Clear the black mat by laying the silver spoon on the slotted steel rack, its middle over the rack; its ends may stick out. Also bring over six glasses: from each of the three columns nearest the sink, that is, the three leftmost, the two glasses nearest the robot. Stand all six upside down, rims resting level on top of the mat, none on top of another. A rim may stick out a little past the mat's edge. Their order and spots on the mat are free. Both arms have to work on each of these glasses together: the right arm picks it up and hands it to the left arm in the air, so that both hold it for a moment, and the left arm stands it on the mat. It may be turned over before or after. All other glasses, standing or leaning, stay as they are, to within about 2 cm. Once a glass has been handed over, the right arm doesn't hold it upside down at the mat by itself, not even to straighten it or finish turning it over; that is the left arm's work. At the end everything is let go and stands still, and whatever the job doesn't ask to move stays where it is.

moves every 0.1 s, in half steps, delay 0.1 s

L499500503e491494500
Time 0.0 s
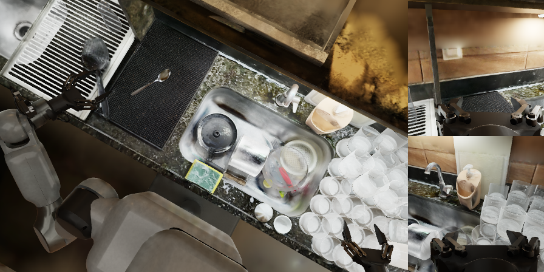C581 R617718223509559580599500489090e542683100 L420717332576526560562498422090e385735212

L495498512499500507500e469476500
L490498525498500514500e436450501
L494498537496500520500e411424506
L502508544494502523500e398400515
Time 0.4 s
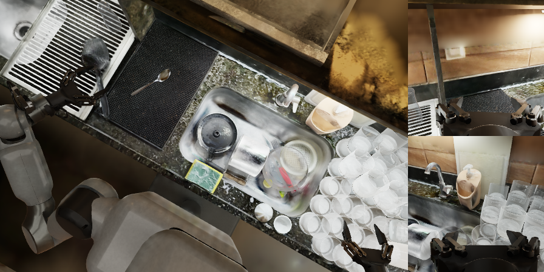C581 R617718223509559580599500489090e542683100 L419716336574530560563502422090e378728213

L515518548493504526500e392378530
L531534549488504526500e398364547
L549554545484506526500e412356569
L563578536481506525500e429358590
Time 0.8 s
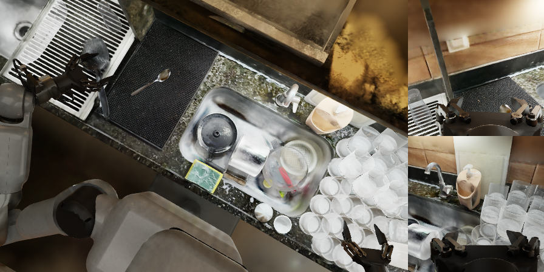C581 R617718223509559580599500489090e542683100 L425720348567548557561509421090e356701223

L570600523478506522500e451368603
L572616506477506521500e472386615
L567626491476504519500e490408615
L559626475475504517500e505432607
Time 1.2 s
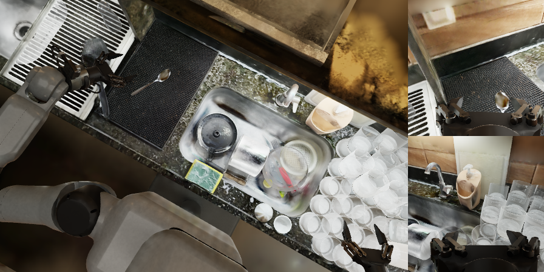C581 R617718223509559580599500489090e542683100 L438738352561563548558506419090e348679241

L547612470479504515500e513454592
L532588470485502510500e514472569
L518556478490500507500e509486540
L504526489496500504500e504496516
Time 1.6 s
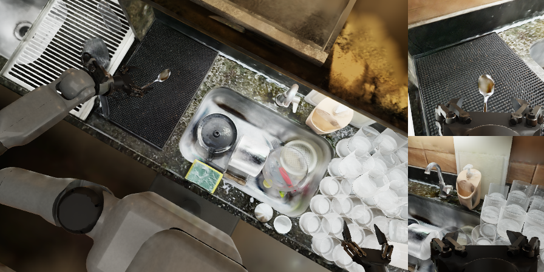C581 R617718223509559580599500489090e542683100 L447759347555574538556500417090e350670258

L501506497
hold
hold
hold
L503504501500500500484
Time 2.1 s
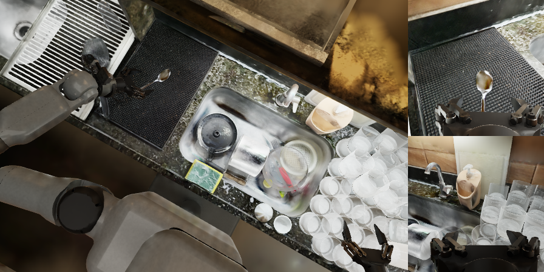C581 R617718223509559580599500489090e542683100 L447759347555574538556500417090e350669260

L504504504500500500484
L504504509500500500489
L505504511
L504502507
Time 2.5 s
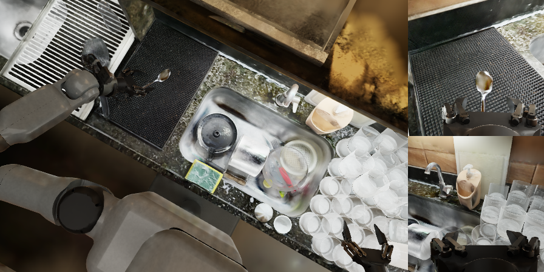C581 R617718223509559580599500489090e542683100 L448760348555574538556500417074e351669262

L504502507500500500484
L504502509500498500484
L505502511500498500489
L504502509
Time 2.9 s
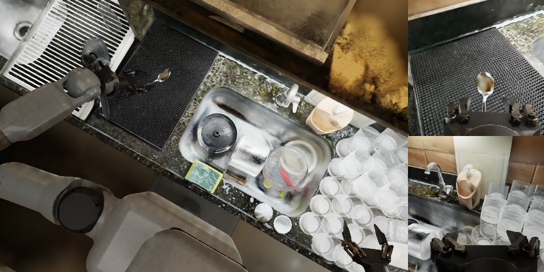C581 R617718223509559580599500489090e542683100 L449761349555575538556500417060e351669264

L503502510
L502504508500500500484
L502506504500500500484
L501508502500500500489
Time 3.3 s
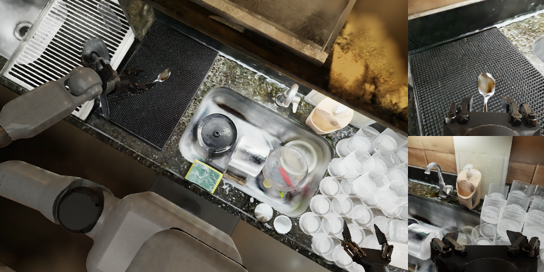C581 R617718223509559580599500489090e542683100 L449762350555575537556500417045e352669265

L500510500
L498510501
L498510501
L499510503
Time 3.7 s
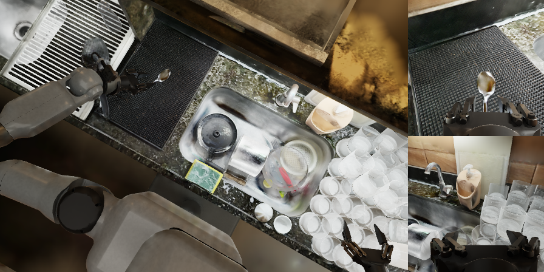C581 R617718223509559580599500489090e542683100 L449763350555575537556500417043e352669266

L501510502
L500510500
L500510500500500500484
L498512501500500500484
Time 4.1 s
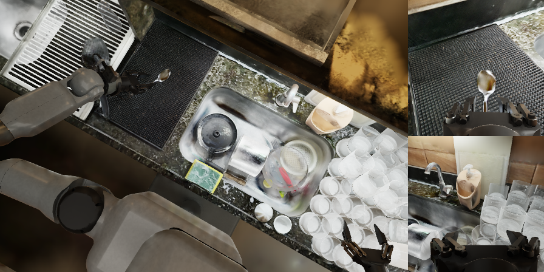C581 R617718223509559580599500489090e542683100 L450765350555575537556500417040e353669267

L498512501500500500490
L498512501
L499510503
L499510503
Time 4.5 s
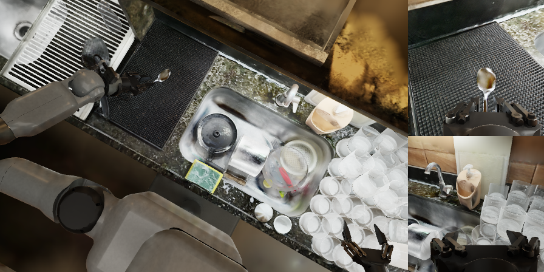C581 R617718223509559580599500489090e542683100 L450767350555575537556500417028e353669268

L498510501
L498510501
L500510500
L500508500
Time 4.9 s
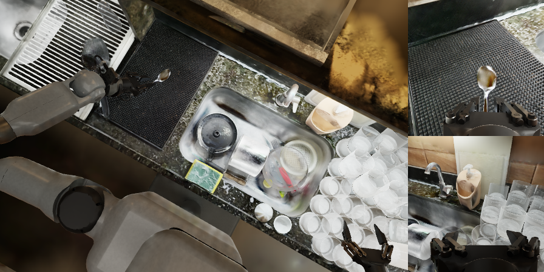C581 R617718223509559580599500489090e542683100 L449769350555575537556500417028e353669269

L500508500
L499506503
L499506503
L498506501
